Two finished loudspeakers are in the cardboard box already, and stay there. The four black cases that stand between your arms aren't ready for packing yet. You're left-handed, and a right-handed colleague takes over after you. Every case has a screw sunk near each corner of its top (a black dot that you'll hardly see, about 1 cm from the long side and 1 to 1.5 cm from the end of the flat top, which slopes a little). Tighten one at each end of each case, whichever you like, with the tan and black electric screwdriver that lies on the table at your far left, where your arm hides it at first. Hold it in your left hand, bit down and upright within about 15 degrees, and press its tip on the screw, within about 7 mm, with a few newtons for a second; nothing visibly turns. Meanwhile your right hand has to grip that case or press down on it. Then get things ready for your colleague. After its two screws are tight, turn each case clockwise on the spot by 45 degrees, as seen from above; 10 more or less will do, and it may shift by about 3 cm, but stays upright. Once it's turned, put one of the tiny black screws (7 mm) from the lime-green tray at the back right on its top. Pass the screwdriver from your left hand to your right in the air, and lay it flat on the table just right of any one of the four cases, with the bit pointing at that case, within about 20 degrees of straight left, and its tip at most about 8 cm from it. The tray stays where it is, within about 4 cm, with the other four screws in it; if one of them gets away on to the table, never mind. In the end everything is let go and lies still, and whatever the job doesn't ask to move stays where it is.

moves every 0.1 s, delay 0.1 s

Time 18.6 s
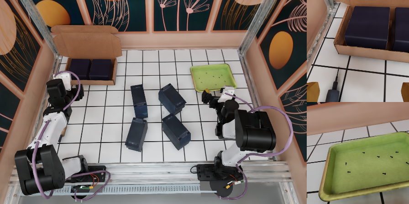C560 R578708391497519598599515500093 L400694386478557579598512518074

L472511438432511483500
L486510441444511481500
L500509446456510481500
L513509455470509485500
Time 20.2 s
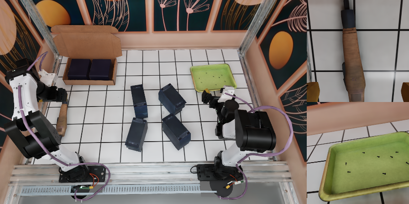C560 R578708391497519598599515500093 L389696368500598521600500502074

L498506501499499500500
L497512501497498500500
L494528502492497500500
L491541503489495500500
L488550503486493501500
L486554502485492502500
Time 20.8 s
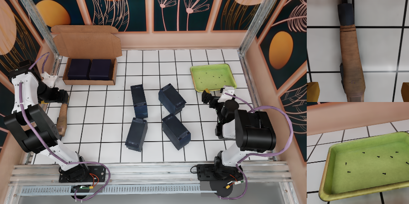C560 R578708391497519598599515500093 L388703369503599512600497503074

L487545501488493503500
L489535499491494504500
L493520498495496504500
L495511497497497504500
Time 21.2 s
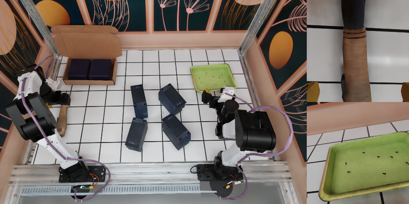C560 R578708391497519598599515500093 L385715370504600501600496508074

L497508497498498504500
L497508496497498503500
L498508496498498503500
L498508496498498503500
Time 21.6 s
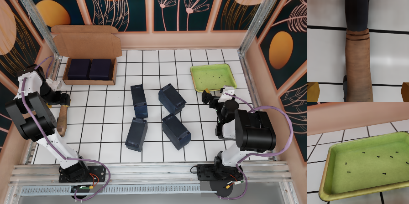C560 R578708391497519598599515500093 L385716371503600501600497509074

L499508497498499502500
L499504498
hold
hold
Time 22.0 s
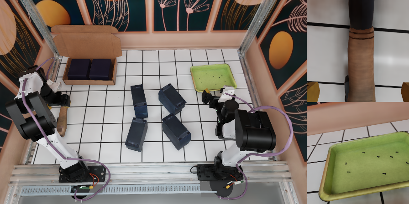C560 R578708391497519598599515500093 L384717370501600500599499510074

L501501499
L501501500
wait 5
L501503498
L501507497
L501514495
